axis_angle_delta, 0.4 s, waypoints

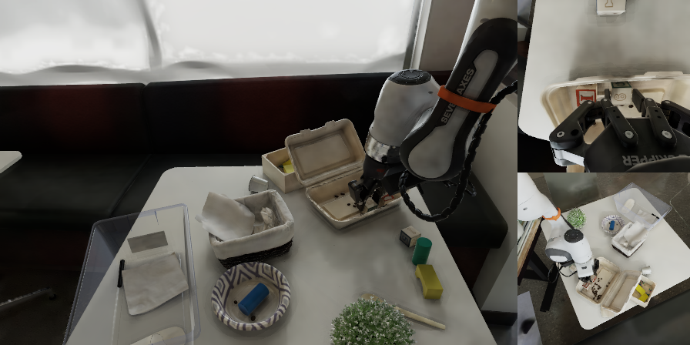R 512 -183 31, 16 -8 -98, 47 88 0, 42. Camera 275 467 581, 56 -61 -56, -77 -64 -8

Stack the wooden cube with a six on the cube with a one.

position: -0.2 0.0 0.2; rotation: -0.07 0.13 0.99 0.2; gripper: 0.2
